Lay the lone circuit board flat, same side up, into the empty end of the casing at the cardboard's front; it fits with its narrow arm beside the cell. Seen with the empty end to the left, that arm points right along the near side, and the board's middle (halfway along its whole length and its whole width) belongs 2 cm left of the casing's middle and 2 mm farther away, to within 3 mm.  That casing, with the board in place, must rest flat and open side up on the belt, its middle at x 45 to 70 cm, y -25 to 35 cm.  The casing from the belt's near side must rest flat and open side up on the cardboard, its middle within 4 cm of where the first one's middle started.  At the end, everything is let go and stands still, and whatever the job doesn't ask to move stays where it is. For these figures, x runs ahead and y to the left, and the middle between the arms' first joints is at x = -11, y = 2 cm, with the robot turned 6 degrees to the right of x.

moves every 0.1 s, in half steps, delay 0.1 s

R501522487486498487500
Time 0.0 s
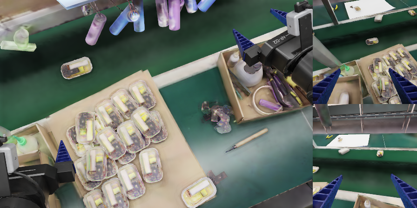C572 R556667352449528581585503552104e628657244 L443666281488556582599502513103e472642166

R503544473472498475500
R504554445462492462490
R508562421454486450490
R510558395455478442479e492496595
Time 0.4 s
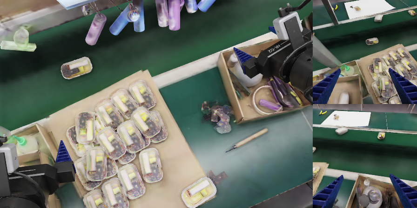C572 R559681341459563566582495556095e626658253 L443666281488556582599502513103e472642166

R507548381458470441484
R505542372461458444476
R503534371466452448484
R497534368470444452476e538374707
